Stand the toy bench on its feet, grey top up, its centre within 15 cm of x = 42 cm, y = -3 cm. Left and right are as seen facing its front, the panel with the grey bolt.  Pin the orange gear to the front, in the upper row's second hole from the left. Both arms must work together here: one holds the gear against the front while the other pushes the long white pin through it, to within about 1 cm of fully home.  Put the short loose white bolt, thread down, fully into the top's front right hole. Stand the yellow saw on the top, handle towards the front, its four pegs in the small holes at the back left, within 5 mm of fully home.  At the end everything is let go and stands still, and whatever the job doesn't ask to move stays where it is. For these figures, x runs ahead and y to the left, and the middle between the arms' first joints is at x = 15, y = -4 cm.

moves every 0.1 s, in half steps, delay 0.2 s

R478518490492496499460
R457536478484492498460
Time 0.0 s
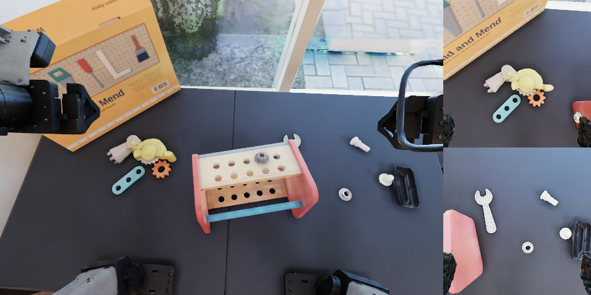C567 R572580292503590545600500494094 L435577301503587549600499496094

R443548469477490498470
R442550460474494497490
R445546451474496495494
R449544448474498495500
R450546444472498494500
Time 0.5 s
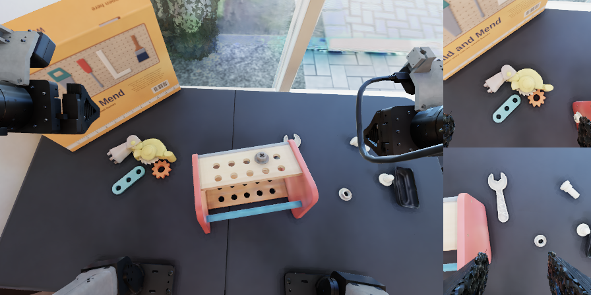C567 R561588291498594535600501504046 L435577301503587549600499496094

R452544444472500494500
R456544446472500494500
R476530455479504494500
R483528458479506493500
R486526461481504493500
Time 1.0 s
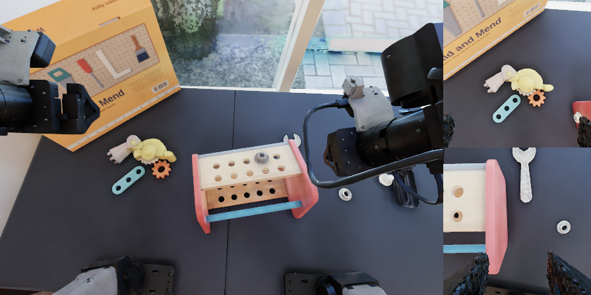C567 R548596285496598521599501513046 L435577301503587549600499496094

R484528462479502493500
R489526464481502493500
R493524468482504491500
R496522469482504491500
R497520471484502492500
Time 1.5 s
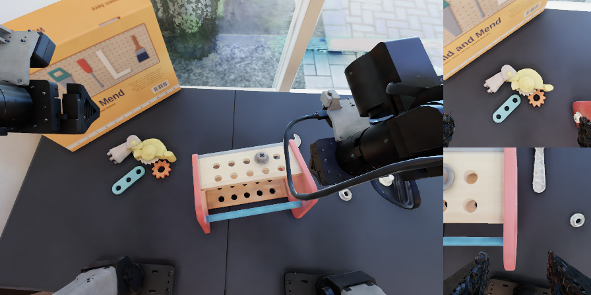C567 R543600281496599515599501514046 L435577301503587549600499496094

R499520472484502492500
R500520470484502492500
R501518473484502492500
R504514476486504493500
R508512477488504493500
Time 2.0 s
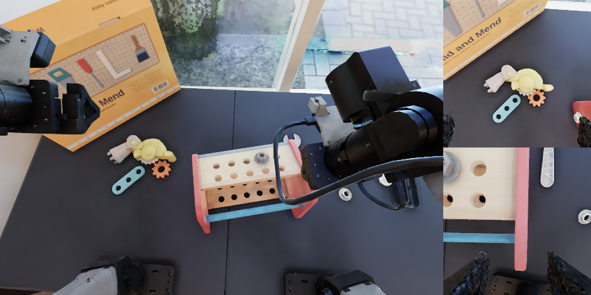C567 R540603280497599511599501516046 L435577301503587549600499496094

R510510478488504493500
R511508476488504493500
R510508478488504493500
R510508478489504494500
R509506480489502494500
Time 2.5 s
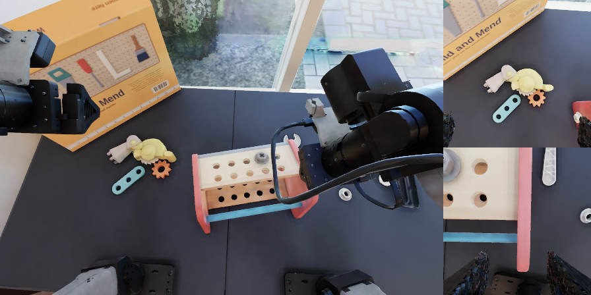C567 R540603280497599510599501515046 L435577301503587549600499496094

R508504484494502494500
R506502489495500496500
R504502495
hold
hold
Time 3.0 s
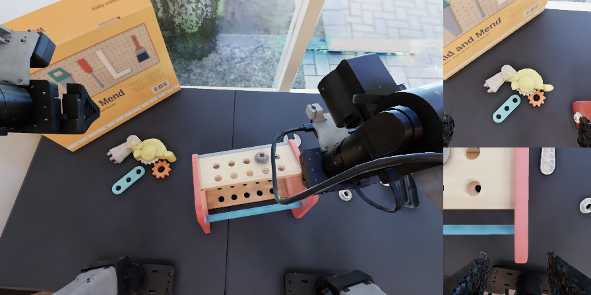C567 R541604277500600505599500514046 L435577301503587549600499496094

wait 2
R503524499486498497495
R505544498472496494495
R503544497472496494500
R503540497472496496500
R504530495477496498500
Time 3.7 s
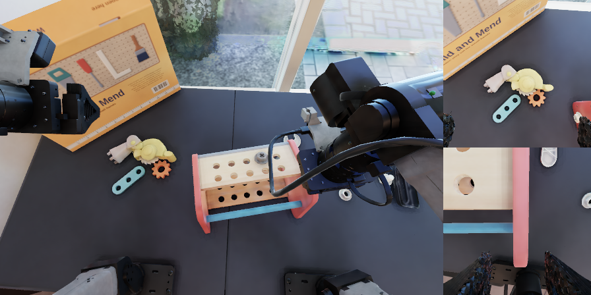C567 R541608277502600497599498514041 L435577301503587549600499496094

R502528494477496500500
R501522492480496501500
R501518492482496502500
R500514489482498502500
R499516491482498502500
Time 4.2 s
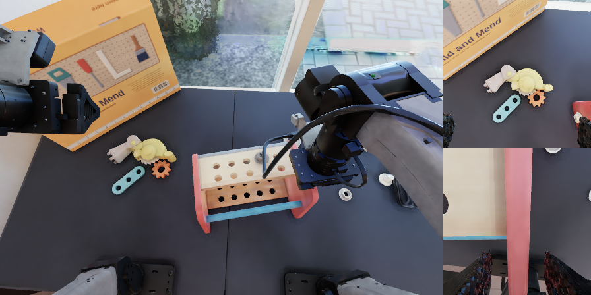C567 R542615277506598483599497515041 L435577301503587549600499496094

R497516490482498502500
R497514490482498502500
R497512490484498503500
R497504490488498504500
R497498490492498506500
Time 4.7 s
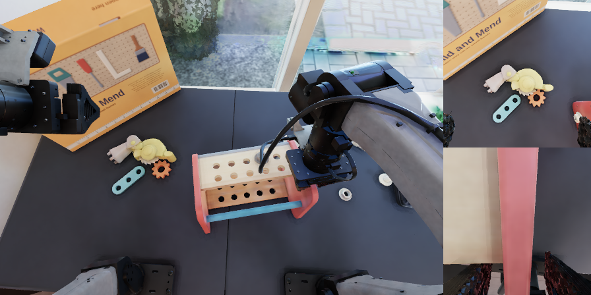C567 R542619277508596475599496516041 L435577301503587549600499496094

R496496492494500506500
R496496492494500506500
R496496492494500506500
R494496492494498506500
R496496492496498505500
R496494494
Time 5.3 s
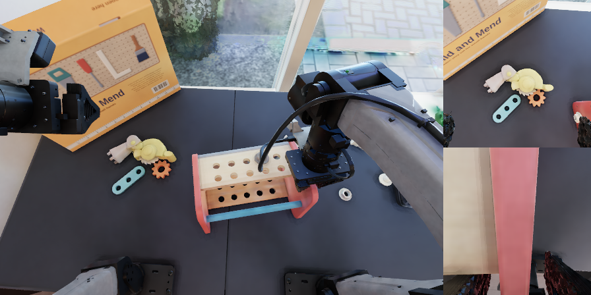C567 R542620277509596472599496516041 L435577301503587549600499496094

R496494494
R498494495
R499494496
R499494496
R501496496
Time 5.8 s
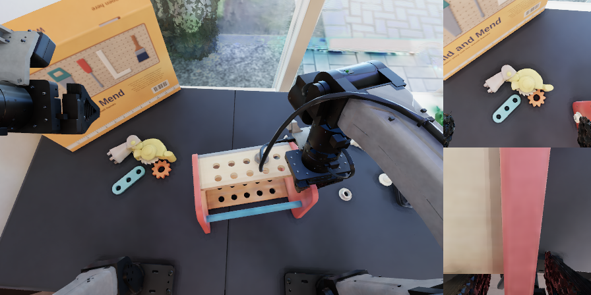C567 R542620277507596471599498517041 L435577301503587549600499496094

R501494496
R502494494
R502496494
R502496494
R502496494
R502496494496502499460
R503496492496500499460
R503498492496500499481
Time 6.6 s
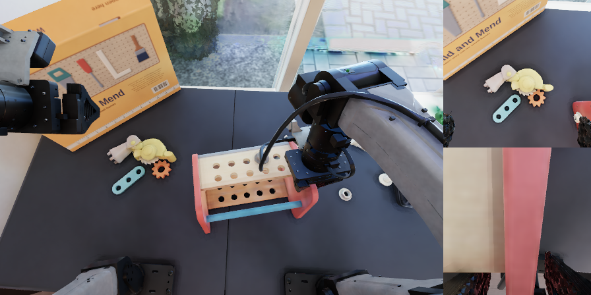C567 R542620277507596472599498517030 L435577301503587549600499496094

R501498492496500499488
R501498492496500499488
R501498492496500499488
R502478494508500501490 L503508499504498501500
R501460498522498504490 L508514496508496501500
R499438508536496507490 L510518495512492502500
R495416519550494509490 L511506498520490503500
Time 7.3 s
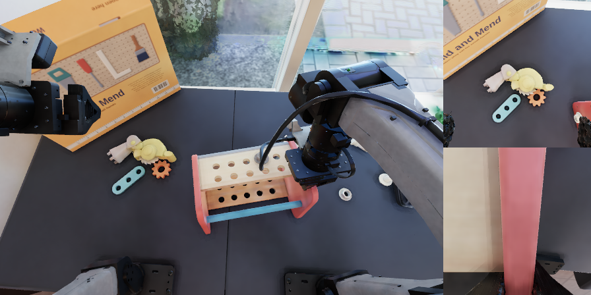C567 R542620277506596472599498517013 L435579301503588548600498496094

R489406532558490515490 L509502503524490504472
R480406544563488520490 L506504506525488502472
R473414556567484522490 L507506509525488502485
R471420570570482523490 L509508512526486503500
R466426588577482528490 L509508512526486503500
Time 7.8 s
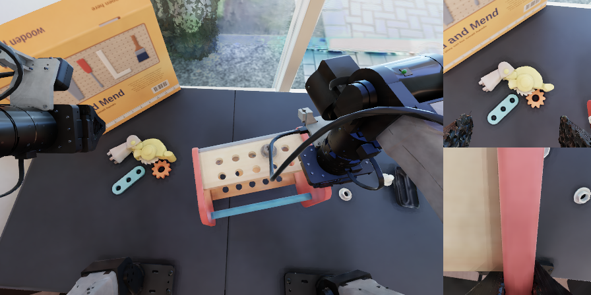C567 R544609278507599491598494519013 L437585298501585552600500499067

R460428607587482531490 L506506513526486503500
R455432620590482532490 L504506512528484504500
R451438631593484536490 L504506512528484504500
R451444636591484537490 L505508510528484504500
R450446629581488535490 L499496515525486502500
